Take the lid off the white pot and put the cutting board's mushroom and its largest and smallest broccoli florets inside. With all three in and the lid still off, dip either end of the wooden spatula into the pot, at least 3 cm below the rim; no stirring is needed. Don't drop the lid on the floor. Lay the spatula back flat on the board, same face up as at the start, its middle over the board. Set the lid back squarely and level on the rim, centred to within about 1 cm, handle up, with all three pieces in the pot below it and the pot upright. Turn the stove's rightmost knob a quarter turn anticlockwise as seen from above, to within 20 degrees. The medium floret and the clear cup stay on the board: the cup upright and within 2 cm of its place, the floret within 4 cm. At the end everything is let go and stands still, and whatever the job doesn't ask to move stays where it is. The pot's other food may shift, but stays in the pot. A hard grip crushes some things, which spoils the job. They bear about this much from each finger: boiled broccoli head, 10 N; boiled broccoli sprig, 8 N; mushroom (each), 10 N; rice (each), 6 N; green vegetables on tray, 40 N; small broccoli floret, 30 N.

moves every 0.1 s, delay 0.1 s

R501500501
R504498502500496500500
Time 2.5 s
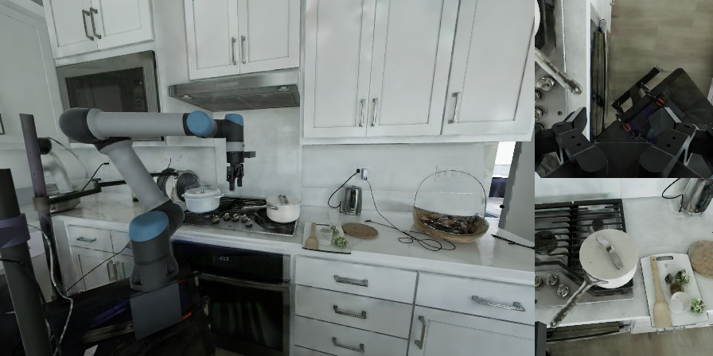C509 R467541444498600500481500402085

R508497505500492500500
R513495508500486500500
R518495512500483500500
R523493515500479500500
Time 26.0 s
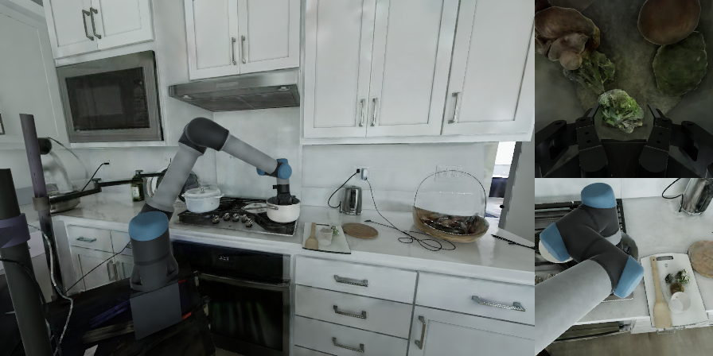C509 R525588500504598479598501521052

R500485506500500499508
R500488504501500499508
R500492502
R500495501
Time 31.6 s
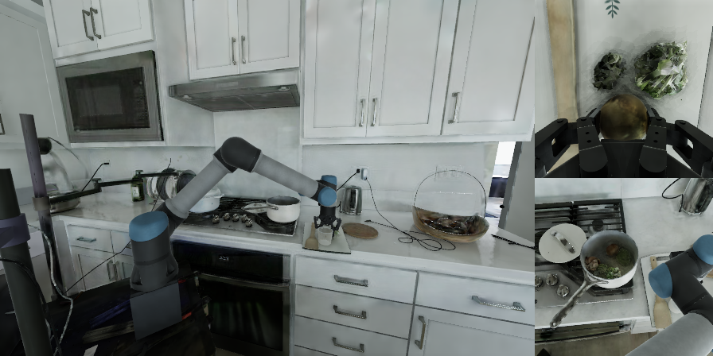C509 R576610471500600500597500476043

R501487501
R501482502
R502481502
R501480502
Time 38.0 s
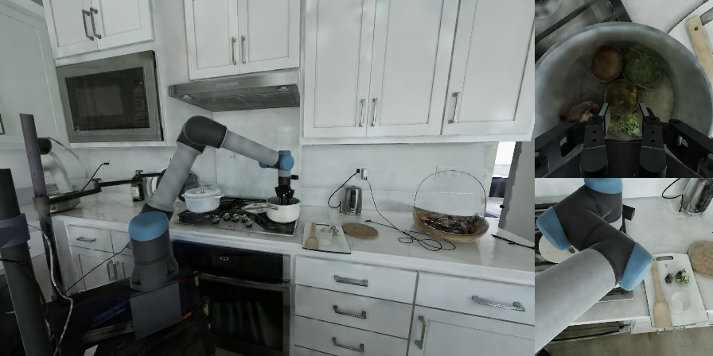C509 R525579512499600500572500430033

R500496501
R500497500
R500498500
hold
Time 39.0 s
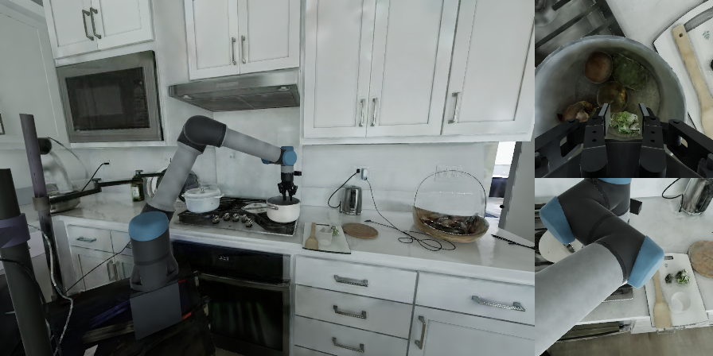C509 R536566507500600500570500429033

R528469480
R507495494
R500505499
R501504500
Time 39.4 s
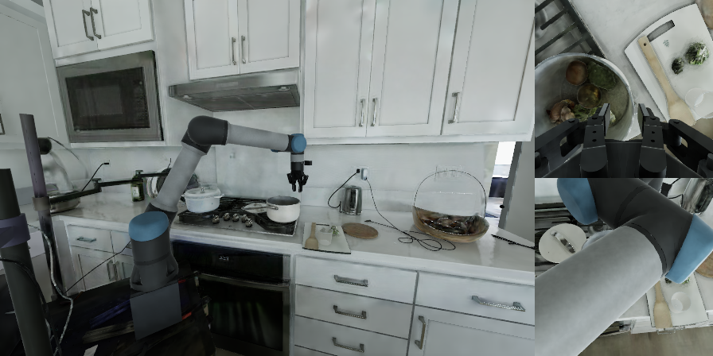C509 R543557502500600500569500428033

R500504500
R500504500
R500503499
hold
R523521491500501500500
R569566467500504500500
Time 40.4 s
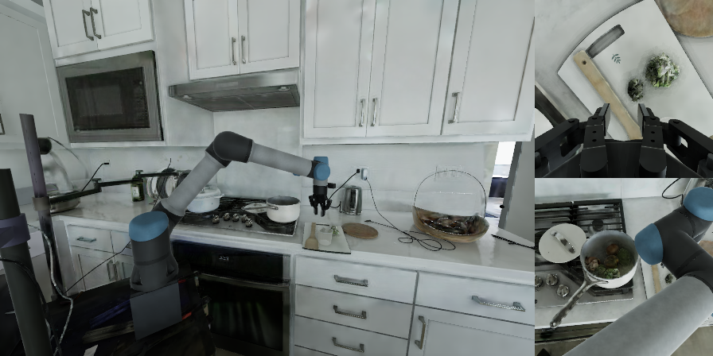C509 R571588486500600500564500423033

R514517488
hold
hold
R501498500
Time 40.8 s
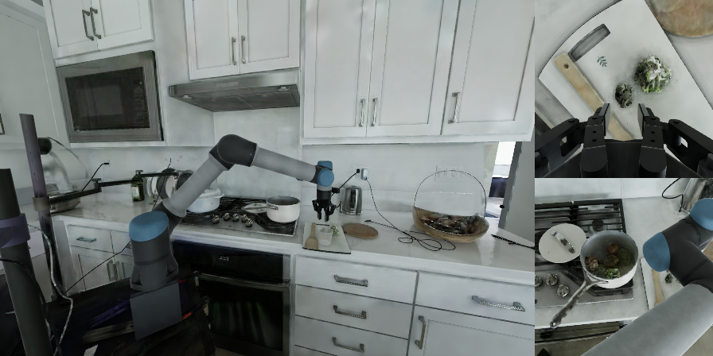C509 R575592483500600500563500423033

R501498500
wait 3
R501517500
R502549501500501500500
R501564500
R499544500
R498516500
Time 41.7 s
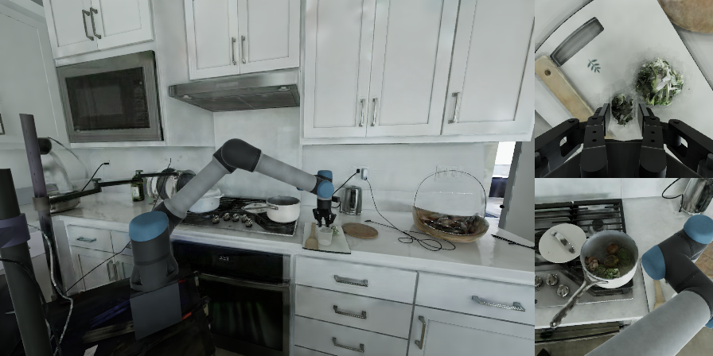C509 R576608483500600500563500422033

R499503500
R499503500
R499503500
R499503500
R499502500
R499502500
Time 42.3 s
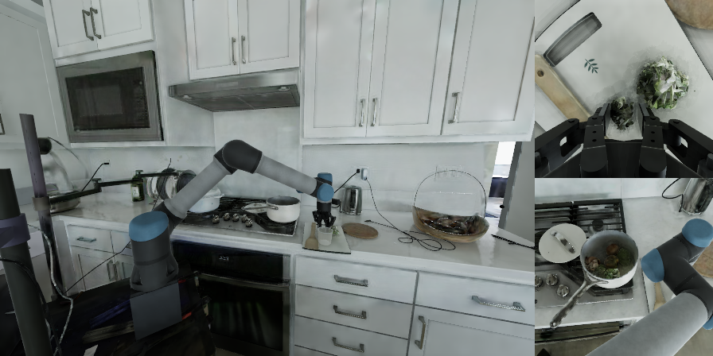C509 R576608483500600500563500422033

hold
R499501500500501500483
R499500500500501500483
R500500500500501500484
hold
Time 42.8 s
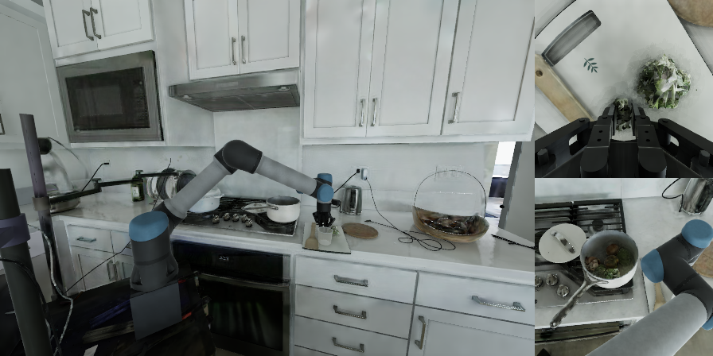C509 R575609483500600500562500421016

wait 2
R500493501
R500487501
R500482500
R501480500
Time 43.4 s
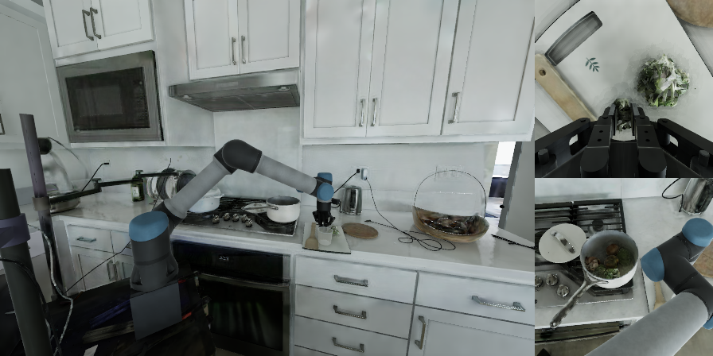C509 R575607483499600500562500421016

R501479500
R502484501
R502489500
R502494500
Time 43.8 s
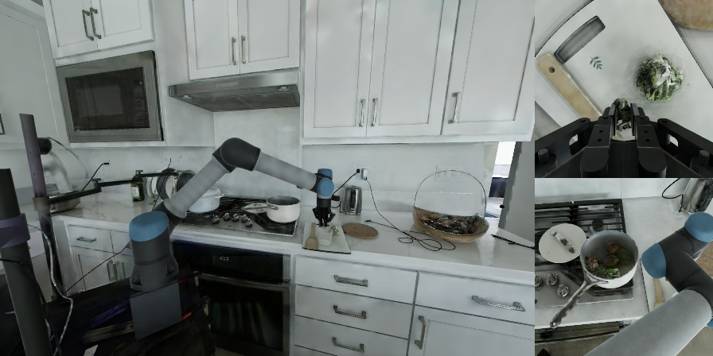C509 R575603483499600500562500421016

R501495500
R501495500
R501495500
R501496500
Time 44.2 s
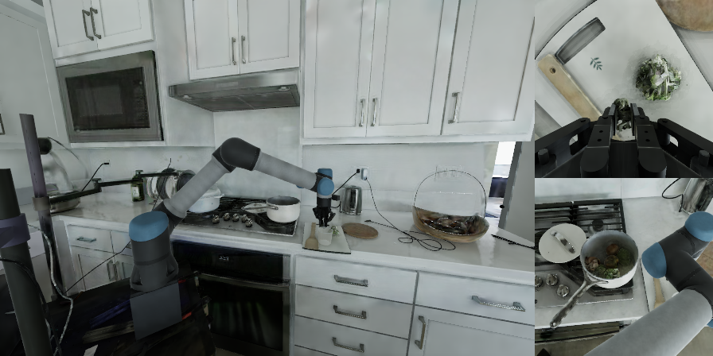C509 R575602483500600500562500421016

R501498500
hold
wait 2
R496493503499499501500
R483475509498499503500
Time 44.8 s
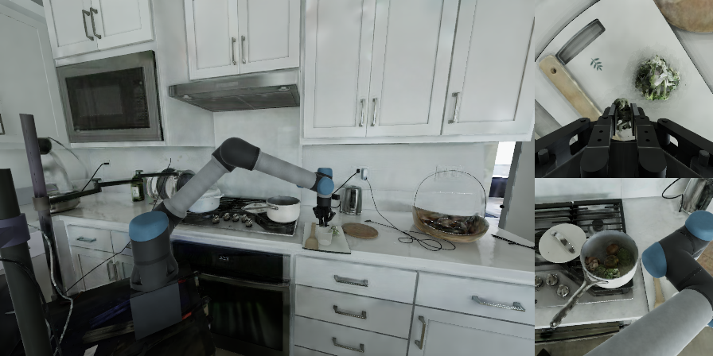C509 R575601483500600500562500421016

R465451517496498505500
R447430523495497507500
R434418524493496508500
R427414521492496508500
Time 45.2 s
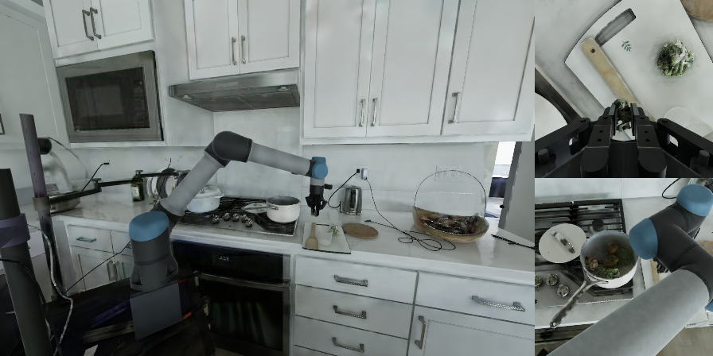C509 R559580490492599494565501424016

R427420515492496508500
R437434510494497506500
R458457505496498504500
R480481503
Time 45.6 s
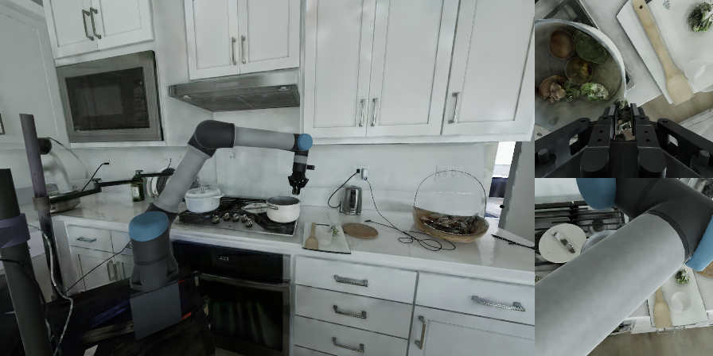C509 R536555494484598485567500426016

R495496501
hold
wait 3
R494513503499499501500
R479541511497498504500
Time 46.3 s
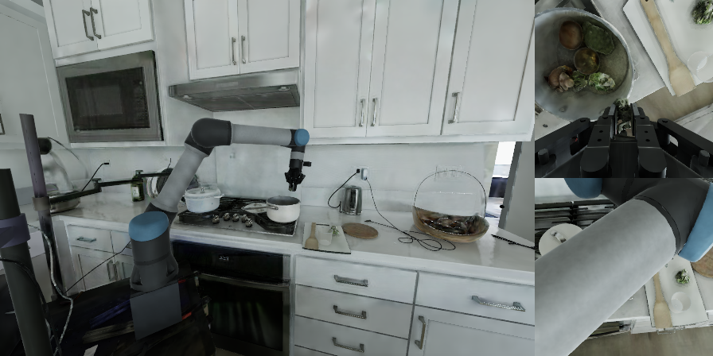C509 R534554494484597484568499426016

R458574518494497507500
R441594519492496509500
R438591513492496509500
R452566507494497506500
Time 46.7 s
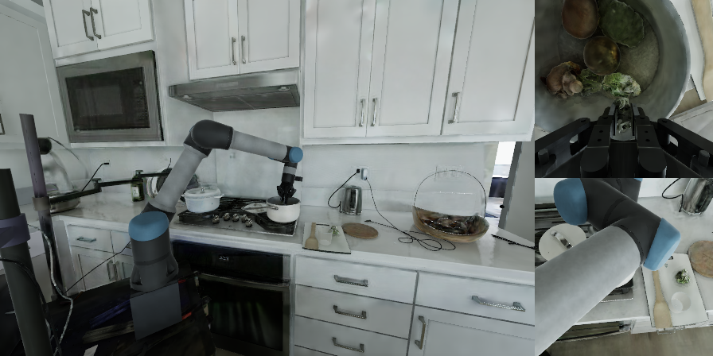C509 R517582500476594476571500430016

R475534502497499503500
R492512500
R499504499
R499504500
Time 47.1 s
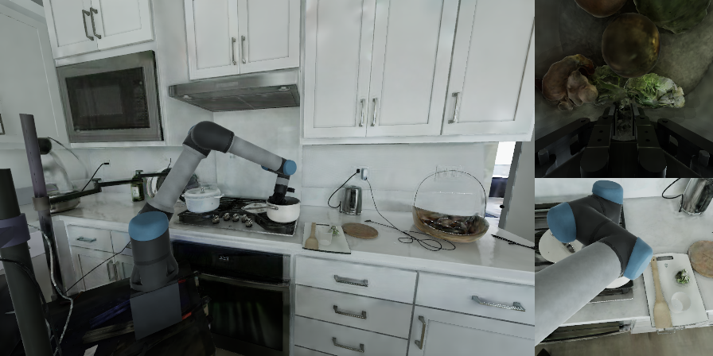C509 R511590501474593473572500430016

R499504500
R499504500
R500503499
R500502500
hold
R500501500500500500511
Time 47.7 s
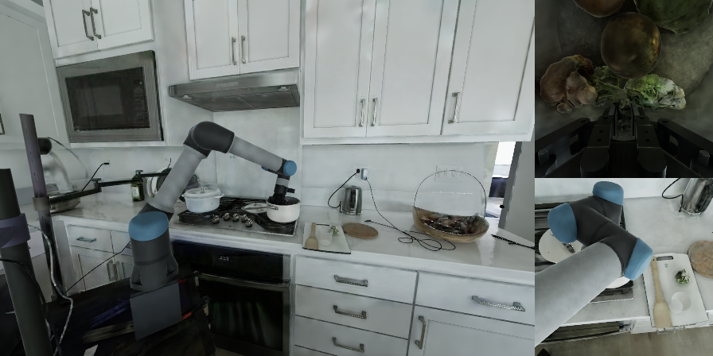C509 R510590501474593473572500430016

R500500500500500500511
R502495502500500500510
R505490505
R507486507
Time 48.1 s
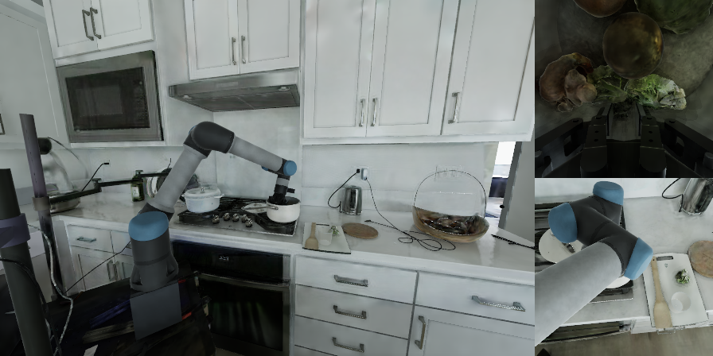C509 R511589501474593473572500430027

R507487507
R506488506500500500513
R506489506500500500513
R504493504500500500512
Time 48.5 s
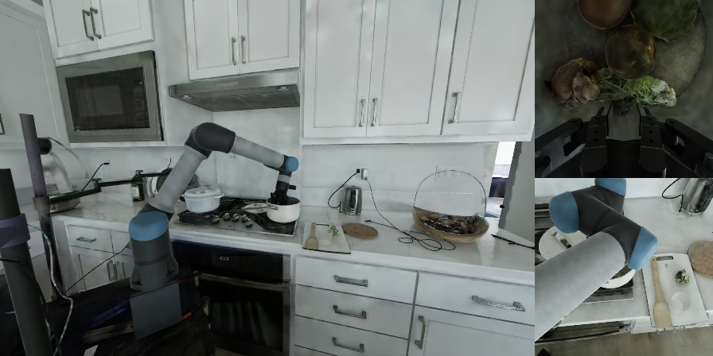C509 R513585503474593473572500430040

R502497502
hold
hold
R509490498502498499500
R531466492506493498500
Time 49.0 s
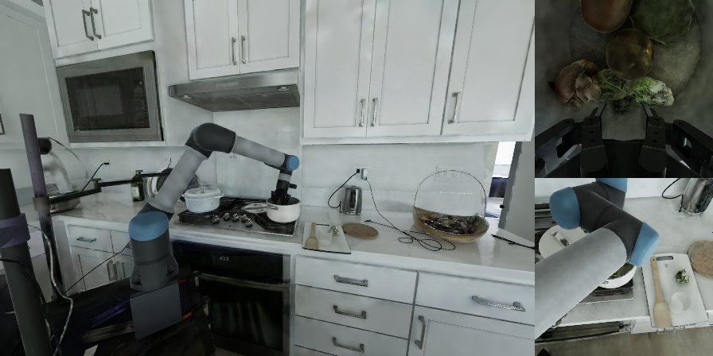C509 R514584504474593473572500430040

R556435481510487496500
R569413470512483493500
R563411465511484492500
R543433472508488493500
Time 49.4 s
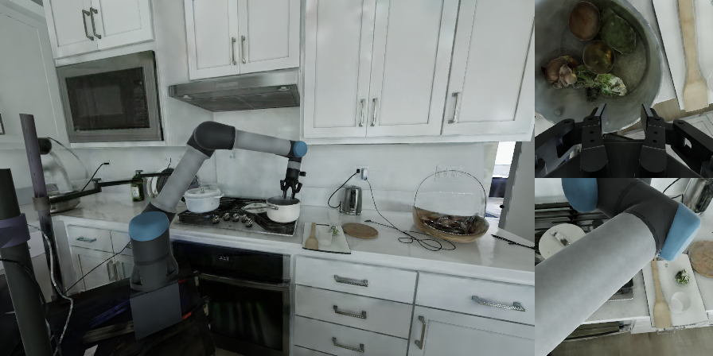C509 R535559495484597481583503445040

R520464485504494496500
R505487496
R500494499
R500495499
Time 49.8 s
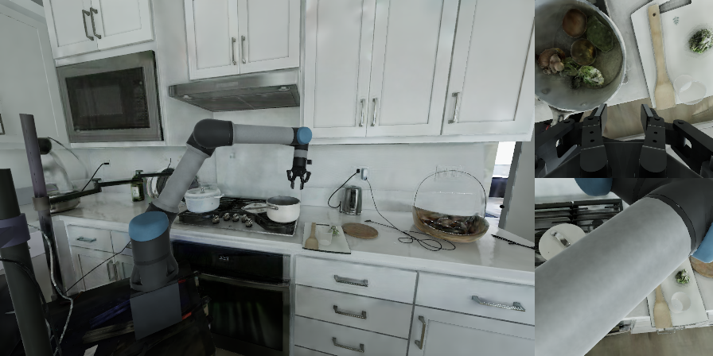C509 R540551492488598484586503449040

R500496499
R500495499
R500496500
R500498500
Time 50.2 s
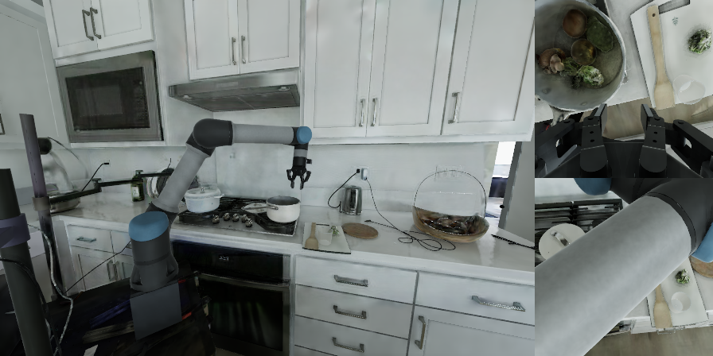C509 R540550492488598484586502449040

hold
R504506499
R514522497503497499500
R527545494506493498500
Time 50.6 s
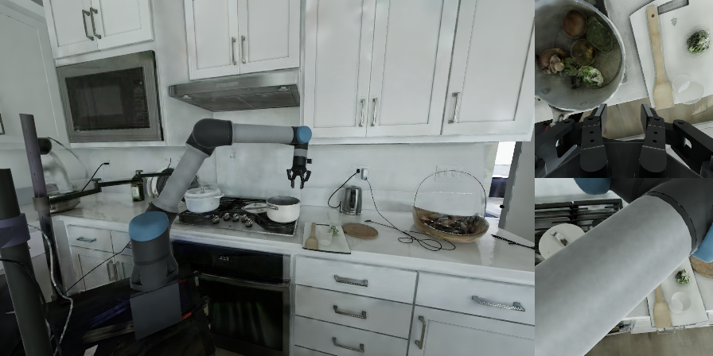C509 R542551491489598485586502450040

R536566489508489497500
R539578485508488497500
R536580482508487496500
R530575481508488496500
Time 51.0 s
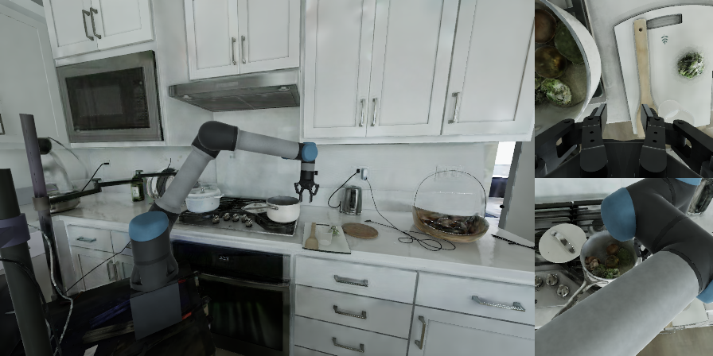C509 R555575487495600494593502463040

R521562483506490496500
R512543488504493498500
R505523494501497499500
R500510498
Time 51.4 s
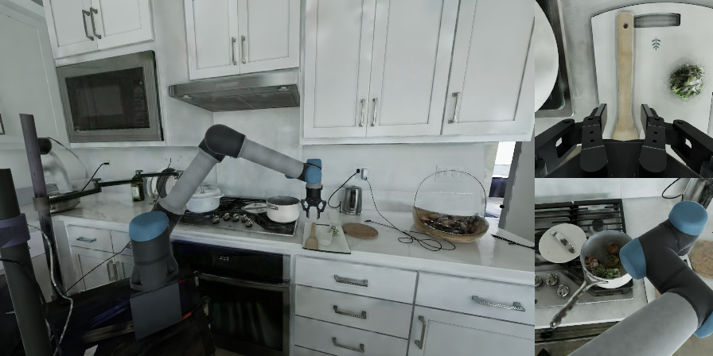C509 R562591482501600500596499473040

R499506500
R498506500
R499506500
R499505500
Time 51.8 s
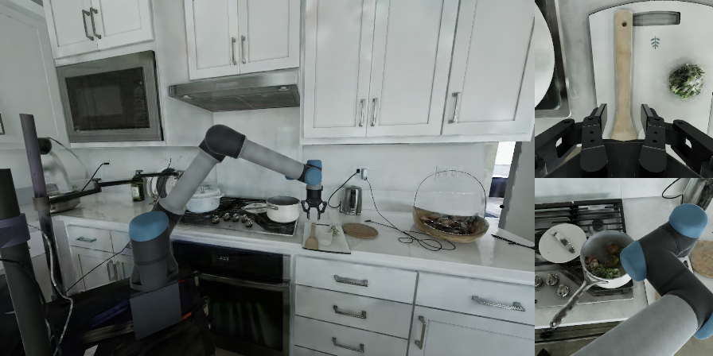C509 R561591482501600499596499472040

R499504501
R499502500
hold
hold
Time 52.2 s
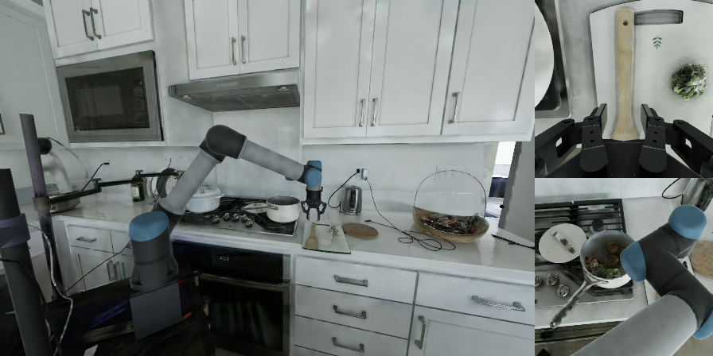C509 R561592482500600499596500472040

hold
R501518500
R501551498
R500565497500501500500
R499544497
R499513499
